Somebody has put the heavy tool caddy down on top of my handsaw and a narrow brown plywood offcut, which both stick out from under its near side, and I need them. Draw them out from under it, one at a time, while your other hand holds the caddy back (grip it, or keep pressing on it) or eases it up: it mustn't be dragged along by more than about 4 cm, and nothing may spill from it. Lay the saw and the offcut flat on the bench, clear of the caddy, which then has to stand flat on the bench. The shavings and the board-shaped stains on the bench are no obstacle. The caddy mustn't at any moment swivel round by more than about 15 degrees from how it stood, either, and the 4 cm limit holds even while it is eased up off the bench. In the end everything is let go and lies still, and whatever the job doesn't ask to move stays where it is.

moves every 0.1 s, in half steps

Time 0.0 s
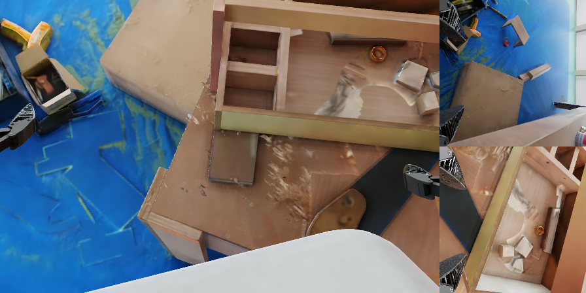C572 R583700308483584552596502528093e573656203 L412698336518559579597503476092e431657207

R497500503500500500460 L511502496
R493500504500500500460 L523504494498502501500
R492498507500498500465 L533506491496504501500e478494486
R492498507500498500483 L533504491e470492485
R492498509 L530506490496504501500
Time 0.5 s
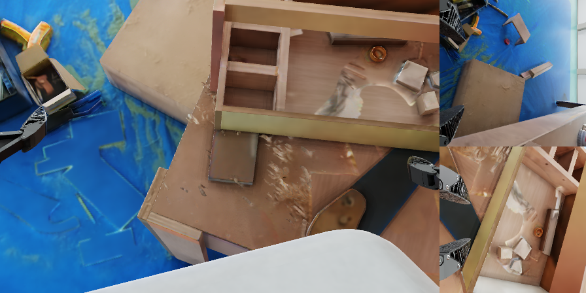C572 R582699309483584552596502528053e573656204 L418699334518560578597504475092e428657204

R492498507e514498504 L533506491494504502500
R492498507e516498503 L531504492
R492496509 L532502494498504501500e478494491
R492498507 L523506492e470492491
R494498506502498499500 L518504492497504503500
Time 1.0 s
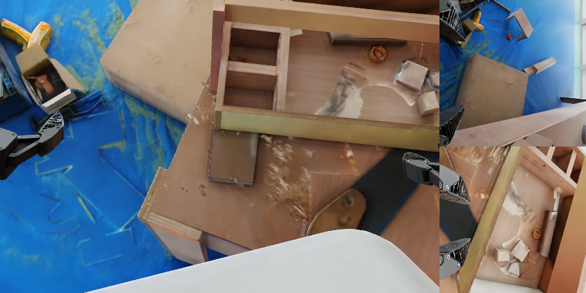C572 R580699311483584552596502529053e575656205 L424700333519562576596504473092e425656203

R492500507 L527506491
R490500508 L534504493496504501500
R488498508500498500500 L533506491e484496497
R491498510e511498509 L532502494498502501500e482494497
R491498510 L530504490496504501500
